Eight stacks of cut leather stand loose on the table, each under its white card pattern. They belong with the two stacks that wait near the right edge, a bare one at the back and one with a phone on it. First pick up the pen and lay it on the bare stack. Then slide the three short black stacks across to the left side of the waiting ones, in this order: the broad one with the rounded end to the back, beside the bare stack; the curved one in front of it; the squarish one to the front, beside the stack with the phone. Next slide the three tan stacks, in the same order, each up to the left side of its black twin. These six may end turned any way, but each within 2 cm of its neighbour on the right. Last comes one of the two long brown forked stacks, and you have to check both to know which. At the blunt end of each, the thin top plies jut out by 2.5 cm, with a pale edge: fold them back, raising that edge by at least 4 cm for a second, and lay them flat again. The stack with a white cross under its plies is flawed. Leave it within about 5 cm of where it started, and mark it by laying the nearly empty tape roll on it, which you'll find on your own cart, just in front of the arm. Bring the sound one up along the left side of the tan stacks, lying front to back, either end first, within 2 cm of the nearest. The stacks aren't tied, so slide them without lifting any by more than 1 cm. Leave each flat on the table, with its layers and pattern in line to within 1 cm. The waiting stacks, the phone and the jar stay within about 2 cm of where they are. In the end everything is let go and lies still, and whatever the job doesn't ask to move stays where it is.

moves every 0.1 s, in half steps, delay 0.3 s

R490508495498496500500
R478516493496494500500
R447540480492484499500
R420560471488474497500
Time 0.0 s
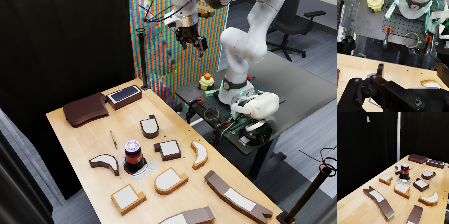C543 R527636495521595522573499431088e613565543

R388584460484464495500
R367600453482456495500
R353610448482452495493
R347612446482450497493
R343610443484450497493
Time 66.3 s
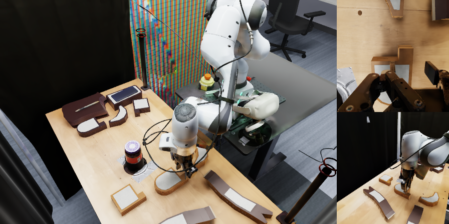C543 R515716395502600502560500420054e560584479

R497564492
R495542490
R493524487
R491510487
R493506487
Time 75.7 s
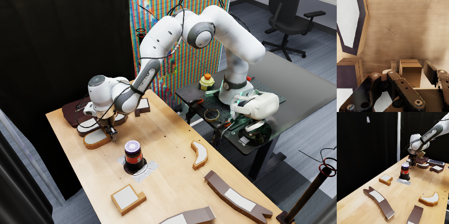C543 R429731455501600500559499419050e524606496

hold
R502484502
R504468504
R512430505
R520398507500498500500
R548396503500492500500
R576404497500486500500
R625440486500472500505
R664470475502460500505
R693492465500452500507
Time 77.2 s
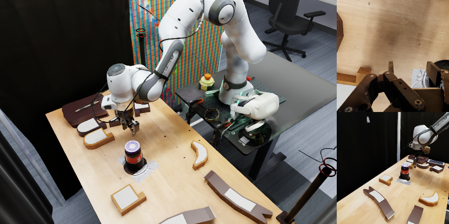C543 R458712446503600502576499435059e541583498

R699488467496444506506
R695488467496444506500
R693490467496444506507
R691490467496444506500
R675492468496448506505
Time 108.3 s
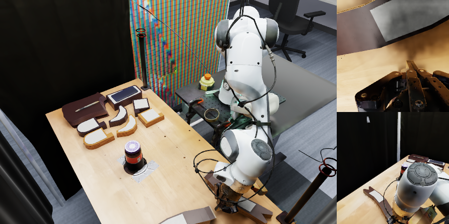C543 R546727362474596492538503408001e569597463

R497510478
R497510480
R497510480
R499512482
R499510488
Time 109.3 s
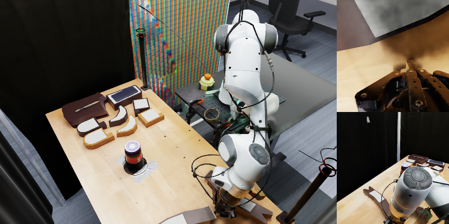C543 R545730358473596490539501408001e569601461

R500498504
R500498504
R500498504
R500498504
R500498504
R500498504
R496496502
R490492499
R484486497
R480480495
R478468493
R476458494
R474448494
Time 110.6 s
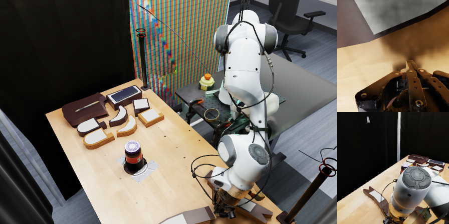C543 R544730357473596489538500408001e569601461

R472440494
R470440494504498496499
R470442494504498494499
R474454494505498492499
R478464495507498492499
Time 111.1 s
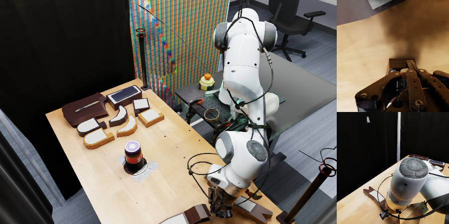C543 R538723355471595488537500407001e568599462

R490478499507498492499
R502490500505498490499
R510496503505498490499
R512498505505498490499
R510498505505498492499
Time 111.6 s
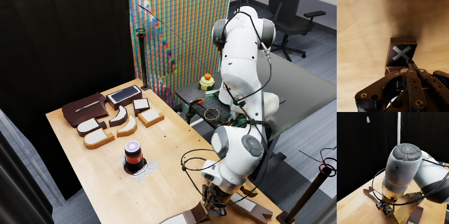C543 R532715353470595488537500407001e567597464

R510498505505498492499
R506498502504498494499
R504498502
hold
hold
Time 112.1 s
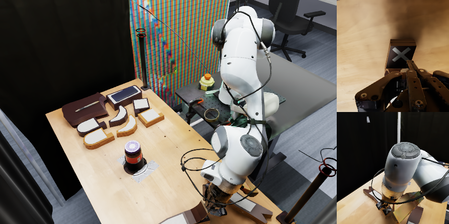C543 R533715353472595489537500407001e566597464

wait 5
R510508503
R522516507
R535532514
R547546519
R549558519
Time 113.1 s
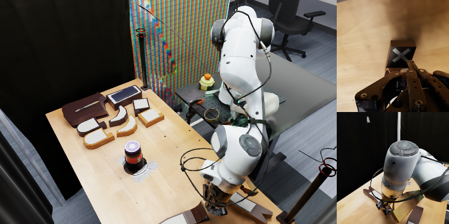C543 R534715354474596490538501408001e566597464

R545566515
R539558515496502504499
R537546517494502506499
R531508514494500506499
R527472512494500506499
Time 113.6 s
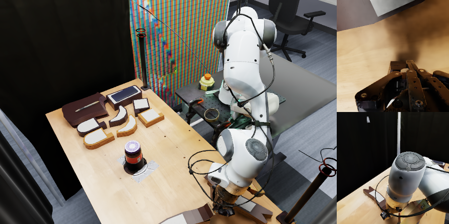C543 R543722357476597492539502408001e568598463

R517434515496496506499
R513406521496492506499
R505408542502470500499
R502422562508448497499
R494448588515420491499
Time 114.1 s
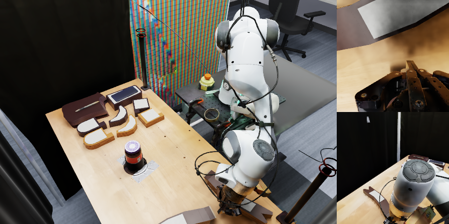C543 R549723358476597490540501408001e569597463

R487470603515402489499
R487482609511388489499
R489486609507382486499
R493486606501384488499
R499486580499414492499
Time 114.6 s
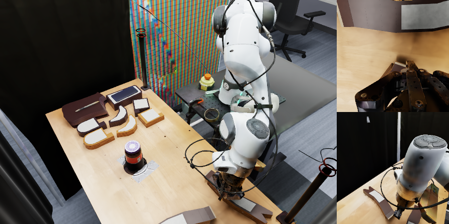C543 R548712366484598489573504432001e566586473

R499484578494412494499
R501484578490408495499
R504486564490424497499
R495486574486418497499
R493486578484412497499
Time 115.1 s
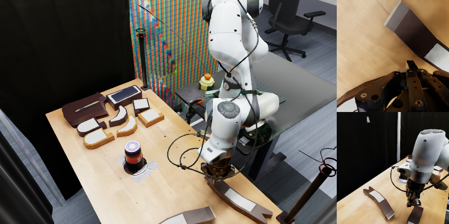C543 R545710381501599487599498489001e556580486

R492486584480400497499
R489486579478408499499
R489490571478422501499
R497494552482444501499
R504498534486460501499
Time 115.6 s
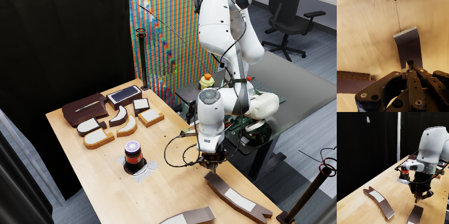C543 R544708393515598484589494545001e550577497

R509502517490476501499
R510504507494488502499
R510504501496496500499
R506504500
R504504500
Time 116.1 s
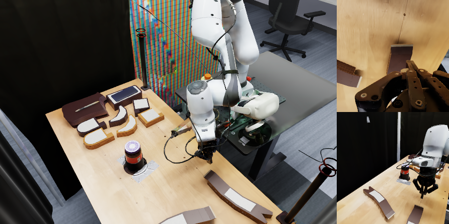C543 R542706401521596482570498571001e546576507

R504504500
R502504500
hold
hold
hold
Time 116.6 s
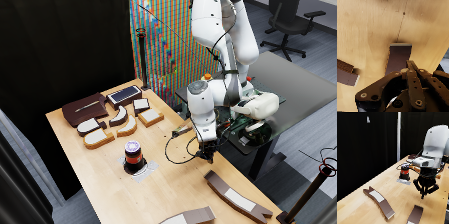C543 R543706401521596482569499572001e546576507

hold
hold
hold
R494512506
R487528513
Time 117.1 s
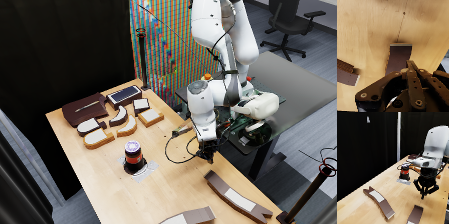C543 R543707401521596480570499572001e545576507

R474560524
R464590534
R470604526
R485606511
R502590494
R511572483
R510550477
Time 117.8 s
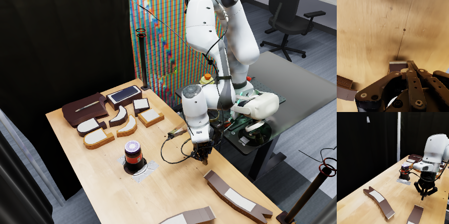C543 R539717406522596480570499571001e541580506

R504534474
R497522478502500506499
R491514483502502506499
R489510489502502506499
R489510491504502506499
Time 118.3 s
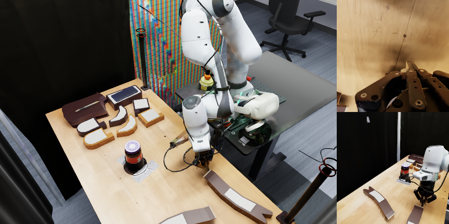C543 R542728405524595479569499572001e536586500

R488508493504502506499
R488508493504502506499
R492506493
R494506496
R498504498
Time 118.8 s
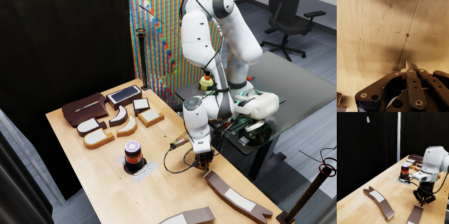C543 R542729404522595480569499572001e536587499

hold
hold
hold
hold
R504498498
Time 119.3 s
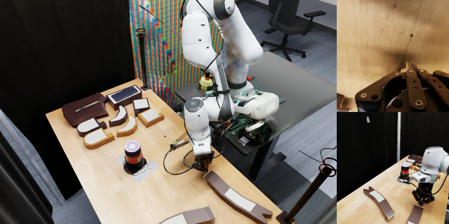C543 R541729403520596480570500572001e537587497

R508494495
R513488491
R515482487
R519468485
R519458483
R523444484
R523436486
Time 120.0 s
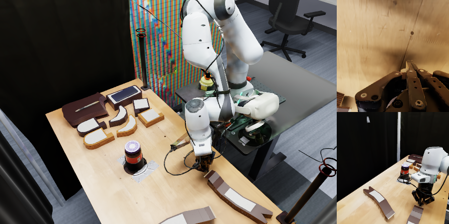C543 R542729402520596480570500572001e537587497

R525430486
R527430488
R527440490
R526450494
R518466501
